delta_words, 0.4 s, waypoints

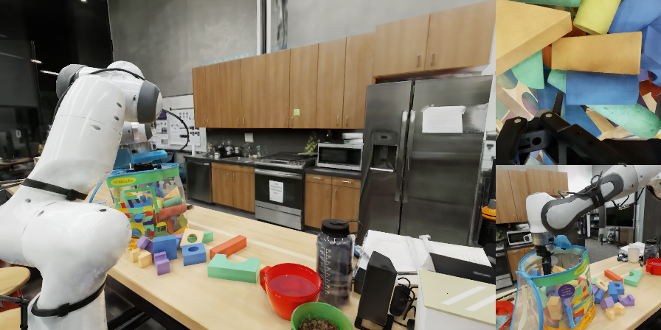R -446 273 1063, 6 100 5, -80 8 -60, 88. Camera 457, 0 16 99, 100 2 0

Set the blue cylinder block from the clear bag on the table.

R right 7 down 37 away 5 tipright 1
